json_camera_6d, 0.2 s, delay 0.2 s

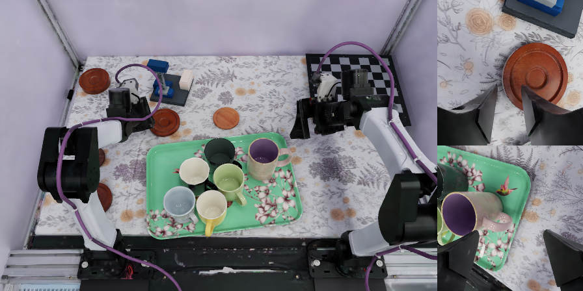R 240 -42 932, -49 1 87, 86 -18 48, 89. L -238 -82 1110, 14 -30 94, 97 -15 -19, 32. Camera 948, -3 -51 -86
{"right": {"position": [0.240, -0.042, 0.932], "rotation": [-0.164, -0.984, -0.075, 0.857, -0.180, 0.483], "gripper": 0.089}, "left": {"position": [-0.238, -0.082, 1.110], "rotation": [-0.201, -0.943, -0.266, 0.969, -0.153, -0.192], "gripper": 0.032}}

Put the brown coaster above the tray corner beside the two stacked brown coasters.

{"right": {"position": [0.240, -0.042, 0.932], "rotation": [-0.164, -0.983, -0.076, 0.857, -0.180, 0.483], "gripper": 0.089}, "left": {"position": [-0.236, -0.078, 1.140], "rotation": [-0.203, -0.939, -0.278, 0.969, -0.152, -0.193], "gripper": 0.032}}
